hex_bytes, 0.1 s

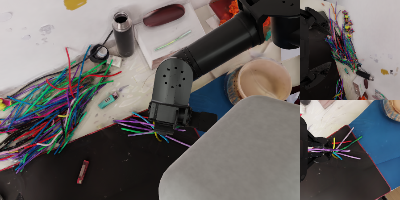R 43 827 123, 0 100 0, -18 0 -98, 5. L -383 689 -69, -5 60 80, 100 -1 7, 92. Camera 905, 0 97 25, 100 0 0

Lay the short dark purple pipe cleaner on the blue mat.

7FD8087B2800800800FCC800800800800800800000
